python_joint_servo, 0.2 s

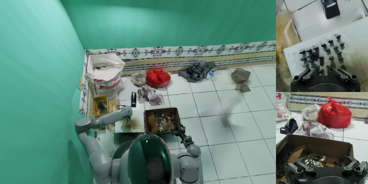R joints -106 76 55 116 9 -13 -32, 315 -324 255, 80 24 -55, 29 -96 2, 97. L joints 2 -54 65 -90 -123 41 -63, 440 152 164, 14 13 -98, -33 -93 -17, 17. Camera 46 35 1534, 44 -2 -90, -4 -100 0
right.servo_j([-1.856, 1.327, 0.964, 2.019, 0.157, -0.234, -0.565])
right.gripper.move(0.097)
left.servo_j([0.033, -0.946, 1.130, -1.563, -2.144, 0.714, -1.105])
left.gripper.move(0.017)

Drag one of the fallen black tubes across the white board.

left.servo_j([0.047, -0.965, 1.139, -1.507, -2.099, 0.720, -1.052])
left.gripper.move(0.018)
